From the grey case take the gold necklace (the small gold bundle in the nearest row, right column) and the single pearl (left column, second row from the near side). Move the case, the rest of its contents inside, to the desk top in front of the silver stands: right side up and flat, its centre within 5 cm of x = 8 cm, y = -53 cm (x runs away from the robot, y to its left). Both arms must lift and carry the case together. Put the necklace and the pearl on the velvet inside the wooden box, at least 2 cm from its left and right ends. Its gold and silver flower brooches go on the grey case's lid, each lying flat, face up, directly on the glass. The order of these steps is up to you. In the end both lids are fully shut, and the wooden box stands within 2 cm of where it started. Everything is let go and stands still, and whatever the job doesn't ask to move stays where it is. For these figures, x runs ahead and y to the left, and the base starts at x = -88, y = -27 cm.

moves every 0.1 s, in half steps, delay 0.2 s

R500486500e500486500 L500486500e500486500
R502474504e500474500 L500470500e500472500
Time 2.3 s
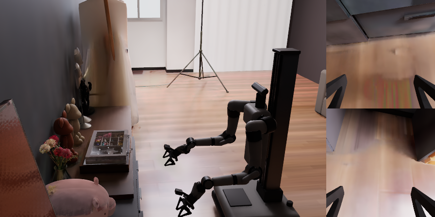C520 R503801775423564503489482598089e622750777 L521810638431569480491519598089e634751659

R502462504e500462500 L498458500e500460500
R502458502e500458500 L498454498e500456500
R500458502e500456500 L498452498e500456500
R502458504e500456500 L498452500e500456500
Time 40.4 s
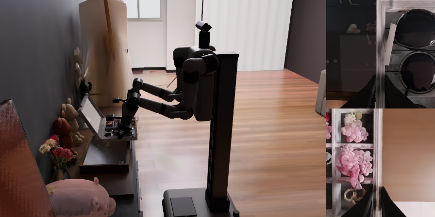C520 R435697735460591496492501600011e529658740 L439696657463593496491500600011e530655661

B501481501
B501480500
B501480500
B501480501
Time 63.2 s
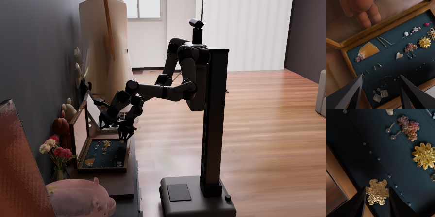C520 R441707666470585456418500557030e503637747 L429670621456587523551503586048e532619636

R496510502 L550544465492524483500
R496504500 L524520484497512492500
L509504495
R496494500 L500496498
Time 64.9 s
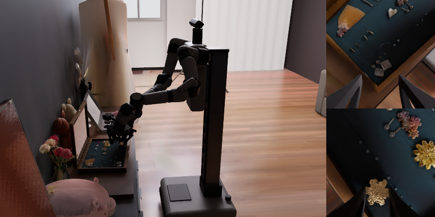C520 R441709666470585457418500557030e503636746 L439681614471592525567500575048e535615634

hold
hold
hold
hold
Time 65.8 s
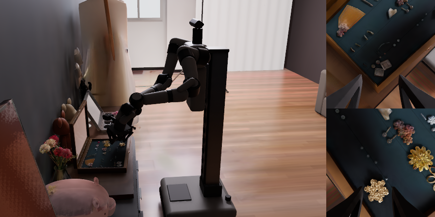C520 R440702665470584455418501557038e503638749 L439681614471592525567500575048e535615634

R487484591504516500500
R484510627504522498500
R488526642503526494500
R485528651505526494500
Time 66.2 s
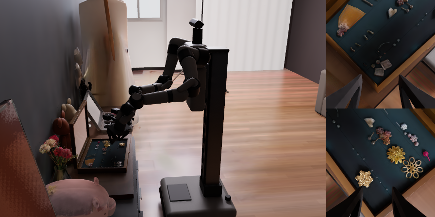C520 R436693678464583457423500564038e506643758 L440681614471592525566500575048e535615634

R488518642504524496500
R488514638504528496500
R490516640505530492500
R496522638505534488500
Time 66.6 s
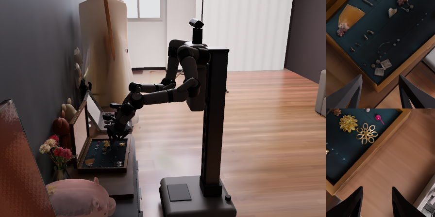C520 R430694707457584466437500578038e512650771 L440681614471592525566500575048e535615634

R497522636505536488500
R499520633505538486500
R499520631505538486500
R495516628503536488500
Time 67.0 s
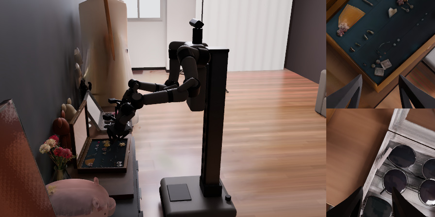C520 R426697735456588480460501592038e517654776 L440681614471592525566500575048e535615634

R496514622501536488500
R498514602503530488500
R500516578503524488500
R503530547502510484500
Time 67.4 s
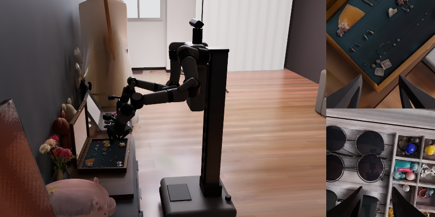C520 R423700763459591494486500599038e518655778 L440681614471592525566500575048e535615634

R501534526502502484500
R499526512501500490500e484490498
R501520506
R502512500
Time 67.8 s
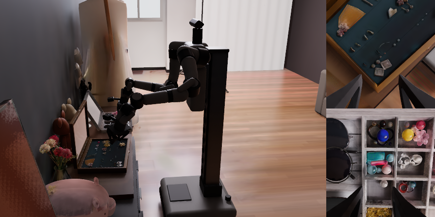C520 R424707769468595497490500600038e515654778 L440681614471592525566500575048e535615634

R502504496
R504502496
R504500496
R502500496
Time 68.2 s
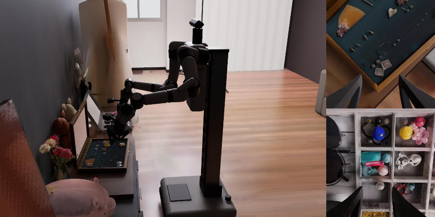C520 R424709770468595497491500600038e515653777 L440681614471592525566500575048e535615634

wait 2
R504500498500500500483
R504502498500500500483
R502502500500500502493
R504506500
R506510501
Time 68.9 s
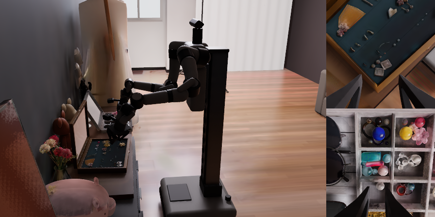C520 R424708770467594497491500600020e515653777 L440681614471592525566500575048e535615634

R506512501
R504512502
R506516503
R506516501
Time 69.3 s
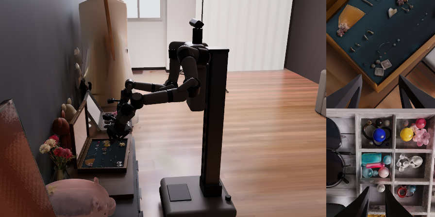C520 R423710769466594497491500600020e515654777 L440681614471592525566500575048e535615634

R506516501
R506514501
R506514501
R506514501
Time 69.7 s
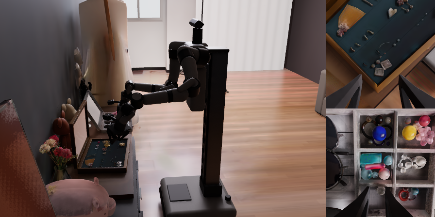C520 R424712769466594497491500600020e515654777 L440681614471592525566500575048e535615634

R506518501
R506518501
R508516503
R510516503
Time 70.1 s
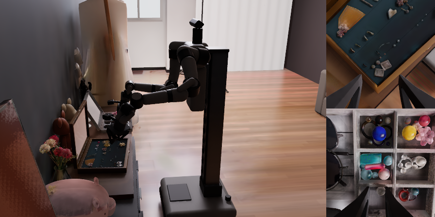C520 R423712769466594496491501600020e515654777 L439681614471592526567500574048e535615634

R510516505
R510516505
R510516505
R510516505
R510516505
R510516505
R510516505
R510518505
R510516505
R510516505
R510510505
R510504505
R510498505
R510492505
R512494505
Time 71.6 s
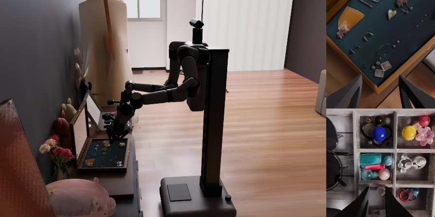C520 R423712769466594496491501600020e516654777 L439681614471592526567500574048e534615634

R511498507
R513504507
R511506507
R508502505
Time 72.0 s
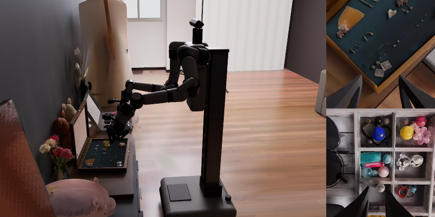C520 R424710770466594496491501600020e516654777 L439681614471592526567500574048e534615634

R508502505
R508502505
R506502503
hold
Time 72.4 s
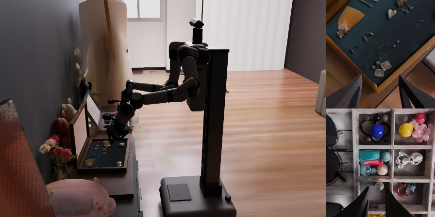C520 R425711770466594497491500600020e516654778 L439681614471592526567500574048e534615634

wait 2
R500502500
R500506500
R500508500
R500510498500498498500
R500508498
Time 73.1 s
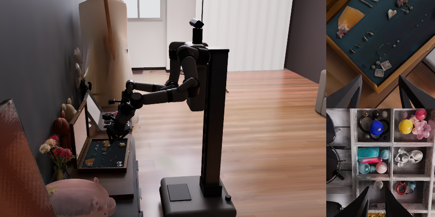C520 R425711771467594497491500600020e517654778 L439681614471592526567500574048e534615634

R496506500
R494504499
R496506500
R494506499
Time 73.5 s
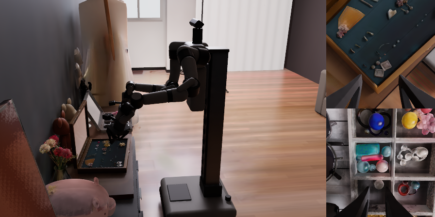C520 R426714770469595496491501600020e517654778 L439681614471592526567500574048e535615634

R494506499
R496504500
R496504500
R496502498
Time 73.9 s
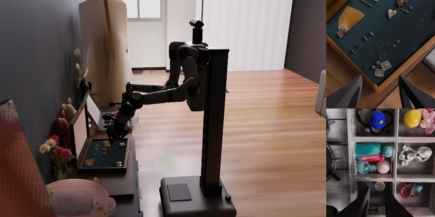C520 R426715770469595496491501600020e517654778 L439681614471592525567500574048e535615634

R494500497
R494500497
R494502497
R496502498
R496502498
R496502498
R494500497
R494500497
R494500497
R496502498
R496500500
R496496502
R492496499
R492496499
R492498499
R490498499
R490498497
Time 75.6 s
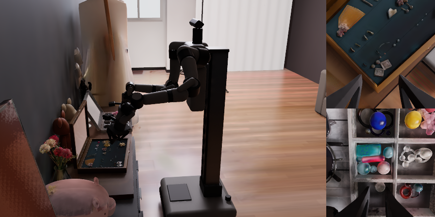C520 R426715770469595497490500600020e516654778 L439681614471592525567500575048e535615634

R492498497
R492498497
R492498497
R494498497
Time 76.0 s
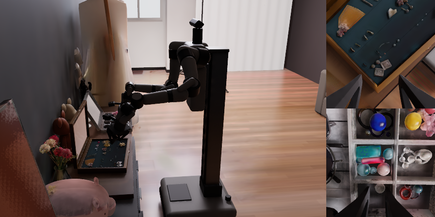C520 R425715770469595497490500600020e516654778 L439681614471592525567500575048e535615634

R494498497
R494498497
R494498495
R494498497
R494498497
R494498497
R494498497
R494498497
R492498495
R490496495
R490496497
R492496497
R494496497
R494496497
R494496497
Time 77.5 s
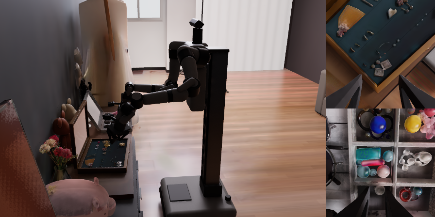C520 R425715770469595497490500600020e515653778 L439681614471592525567500575048e535615634

R494496497
R494496497
R494496497
R494496497
R494496497
R494498497
R494498497
R494496497
R494496497500500502495
R494496497500500502495
R494496495500500502492
R496496496500500502494
R498496498500500502495
R500498500500500500495
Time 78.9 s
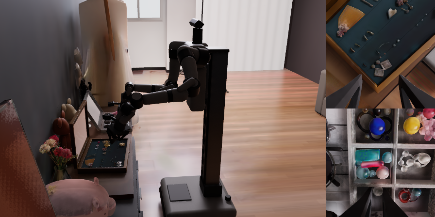C520 R424715770468595497490500600012e515653778 L439681614471592525567500575048e535615634

R500498500500500500495
R500498500500500500495
R502488500500500500506
R504480500
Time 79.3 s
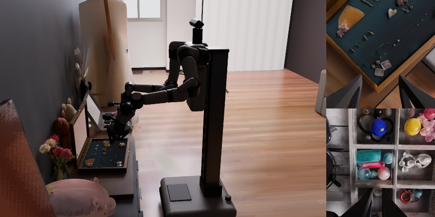C520 R424715770468595497490500600012e515653778 L439681614471592525567500575048e535615634

R504472500
R506470503
R506466501
R506468499
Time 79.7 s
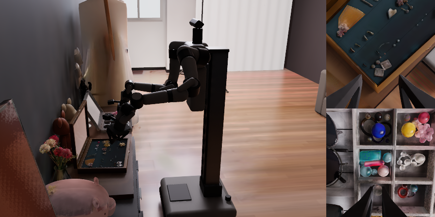C520 R424710770467594497490500600012e515654778 L439681614471592525567500575048e535615634

R508464483499500506500
R507458465499500512500
R512468433497492512500
R514482415497484512500
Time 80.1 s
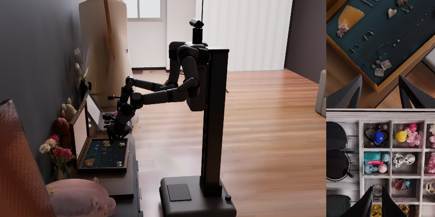C520 R424701767462592496491500600012e517654777 L439681614471592525567500575048e535615634

R510496394497472514500
R506504378495462514500
R506508372497458512500
R508512378497458512500
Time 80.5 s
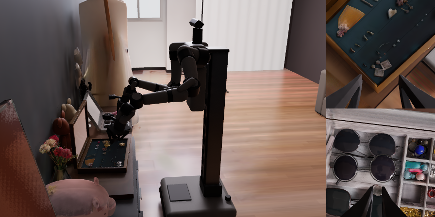C520 R425698744454588484472502596012e520656774 L439681614471592525567500575048e535615634

R500500373494458516500
R500500373496458516500
R508498376499456510500
R514490375499454506500
